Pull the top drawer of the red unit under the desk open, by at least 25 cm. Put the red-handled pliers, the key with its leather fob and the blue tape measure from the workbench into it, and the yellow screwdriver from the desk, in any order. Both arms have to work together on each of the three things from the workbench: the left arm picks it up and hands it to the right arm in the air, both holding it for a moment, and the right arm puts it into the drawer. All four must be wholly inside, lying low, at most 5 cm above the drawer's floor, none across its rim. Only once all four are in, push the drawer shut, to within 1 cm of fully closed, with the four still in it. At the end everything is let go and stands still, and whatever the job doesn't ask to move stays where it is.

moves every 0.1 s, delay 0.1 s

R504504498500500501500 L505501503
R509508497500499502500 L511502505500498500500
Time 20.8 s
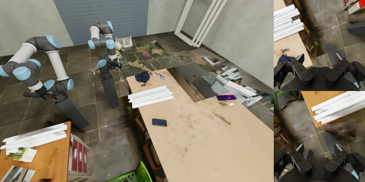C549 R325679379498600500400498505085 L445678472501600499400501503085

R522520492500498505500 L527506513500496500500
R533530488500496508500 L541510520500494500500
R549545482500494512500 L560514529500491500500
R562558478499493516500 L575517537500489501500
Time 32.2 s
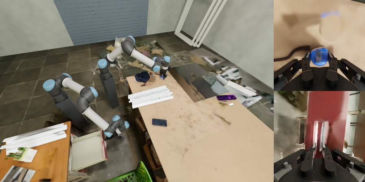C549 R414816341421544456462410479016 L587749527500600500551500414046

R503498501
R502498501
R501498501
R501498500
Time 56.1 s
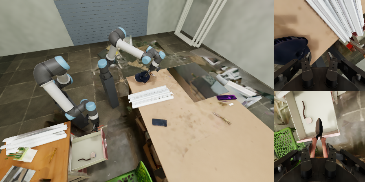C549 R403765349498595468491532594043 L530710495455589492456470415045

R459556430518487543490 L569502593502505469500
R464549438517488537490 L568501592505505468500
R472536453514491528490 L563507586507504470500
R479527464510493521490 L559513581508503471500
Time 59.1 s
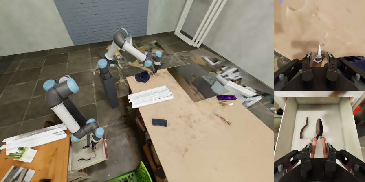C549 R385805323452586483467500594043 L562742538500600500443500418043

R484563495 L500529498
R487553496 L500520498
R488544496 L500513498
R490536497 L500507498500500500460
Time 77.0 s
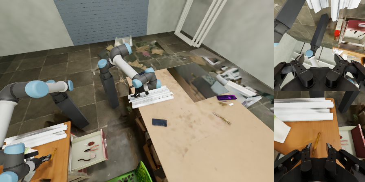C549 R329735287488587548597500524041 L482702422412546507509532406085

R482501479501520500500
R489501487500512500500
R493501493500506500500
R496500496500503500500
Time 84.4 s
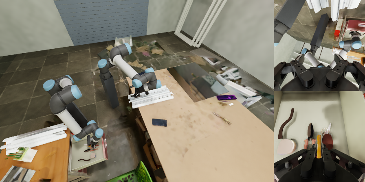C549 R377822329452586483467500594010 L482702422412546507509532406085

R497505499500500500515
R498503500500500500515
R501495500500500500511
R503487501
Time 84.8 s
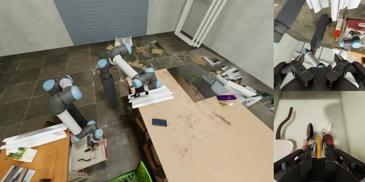C549 R376824329452586483467500594025 L482702422412546507509532406085

R508469502
R513452502
R518430503
R523414504
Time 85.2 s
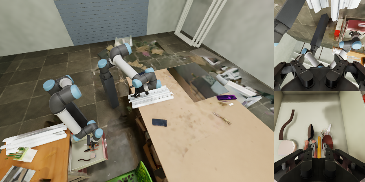C549 R377819329452586484467500595025 L482702422412546507509532406085

R524410505
R524411506
R520426506
R516441505
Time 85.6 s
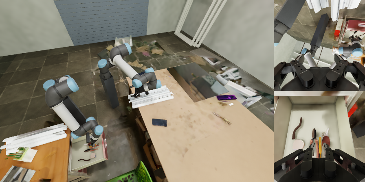C549 R382800330452586483467500595025 L482702422412546507509532406085

R511459504
R507474504
R505483503
R504489502
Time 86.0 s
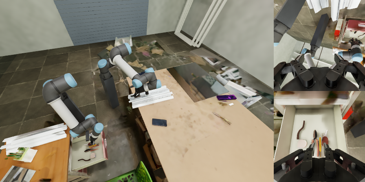C549 R384790330452586484467500595025 L482702422412546507509532406085

R503492502
R503493502
R503494502
R502496502
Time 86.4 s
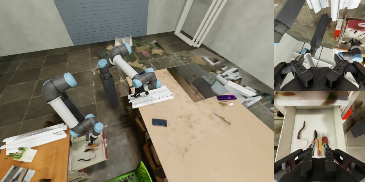C549 R385789330452586483467500595025 L482702422412546507509532406085

R501498501
hold
hold
hold
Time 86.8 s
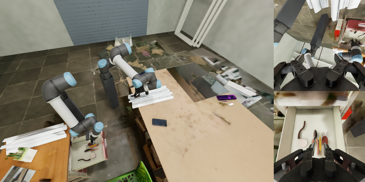C549 R386787331453586483467500594025 L482702422412546507509532406085

hold
R501501501502498501500
R503501501503496502500
R509502504507490504500
R514502506510485506500
R522503510516476509494
R528503512520470512494
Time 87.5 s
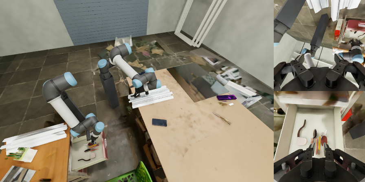C549 R388787332451586484459493591025 L482702422412546507509532406085

R536504516526460516489
R542504519531453518489
R550504523536445522488
R555505525540439524489
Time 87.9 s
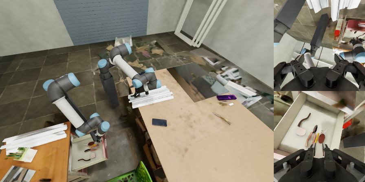C549 R395787335446583485437472573017 L482702422412546507509532406085

R553506524542438525488
R550507522542437525489
R542509519538444523490
R537512516534450521492
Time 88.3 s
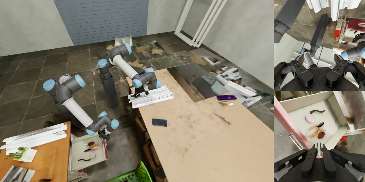C549 R408788341438577482422442521006 L482702422412546507509532406085

R531528514523464518500
R528544513514477516500
R518553509506487514500
R510557505501494513500
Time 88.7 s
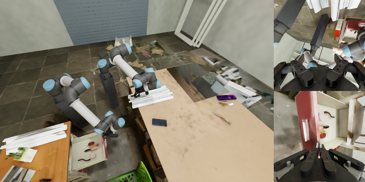C549 R417795345433570476433429480001 L482702422412546507509532406085

R495548500500497510500
R484538496499499507499
R474526492499499505499
R467517490499500504499
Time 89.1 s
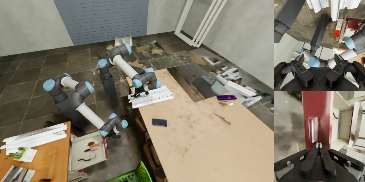C549 R416804345428565474439424479001 L482702422412546507509532406085

R461511487498500505499
R457506485498500508499
R447503481497500510499
R438502478496500513499
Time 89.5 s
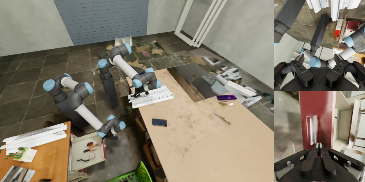C549 R407808342425561473443420480001 L482702422412546507509532406085

R431502475495500515499
R426501473494500516499
R423501472494500516499
R421501472494500517499
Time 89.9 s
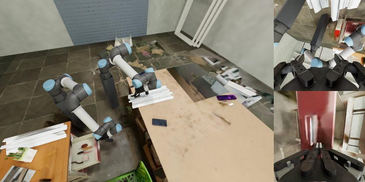C549 R393808337419551471452414483001 L482702422412546507509532406085

R421501472494500517499
R421501472494500517499
R421501472494500517499
R420502472495500517499
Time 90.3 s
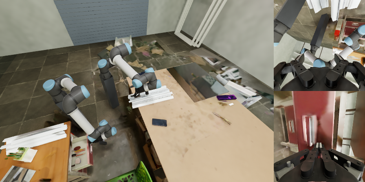C549 R374808330413538469464408488001 L482702422412546507509532406085

R424503474495500516499
R428503476496500515499
R441503481496500513499
R452503485497500511499
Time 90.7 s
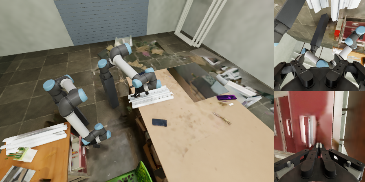C549 R357808324409525467476403492001 L482702422412546507509532406085

R462503488498500508499
R468504490499500506499
R471504491499500504499
R472504492499500504499
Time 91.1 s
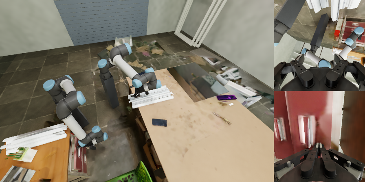C549 R347808321407518467483402495001 L482702422412546507509532406085

R475504493499500503499
R477504494499500503499
R483503496
R487503498
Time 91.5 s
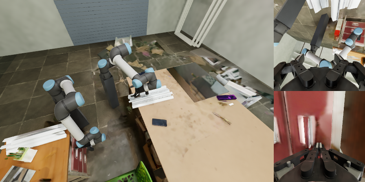C549 R342808319407515467486401496001 L482702422412546507509532406085

R492503499
R494503500
R501503502
R506502504
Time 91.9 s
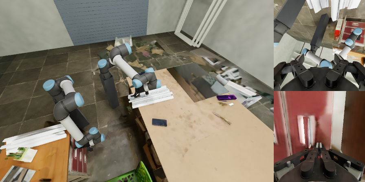C549 R340808318407514466486401496001 L482702422412546507509532406085

R521500509
R535498513
R552495518502499495540
R564492522504498491540
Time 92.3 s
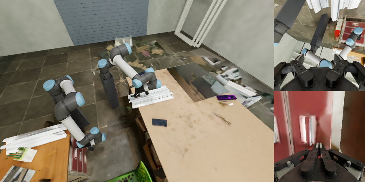C549 R344808320407514467487401496001 L482702422412546507509532406085

R567491523505497488540
R567489522505497487540
R555490518504497489540
R544491513503498491540
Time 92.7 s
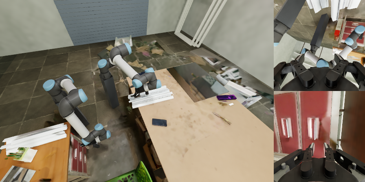C549 R358806325409522466479403492034 L482702422412546507509532406085

R530493508502499494540
R519495504501499496540
R512496502500499497536
R507497500500500498522
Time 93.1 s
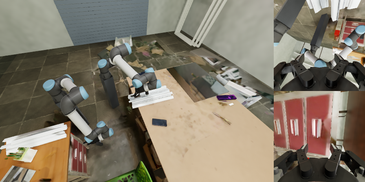C549 R366805328411528465474404489070 L482702422412546507509532406085

R505497499500500499508
R504498499
R503498499
R502498499
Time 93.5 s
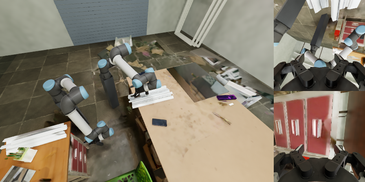C549 R367805328411529465473404489085 L482702422412546507509532406085

hold
hold
hold
hold
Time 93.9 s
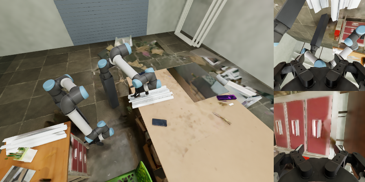C549 R368804328411529465473404489085 L482702422412546507509532406085

hold
hold
hold
hold
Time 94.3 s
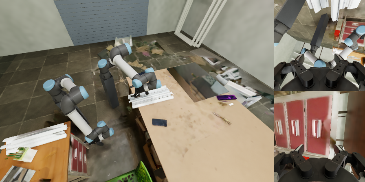C549 R368804328411529465473404489085 L482702422412546507509532406085

hold
hold
hold
hold
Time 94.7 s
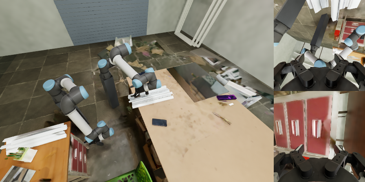C549 R368804328411529465473404489085 L482702422412546507509532406085

hold
hold
hold
hold
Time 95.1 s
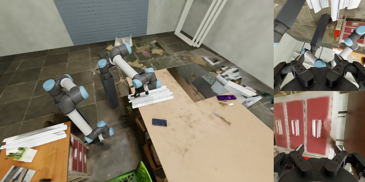C549 R368804328411529465473404489085 L482702422412546507509532406085

done
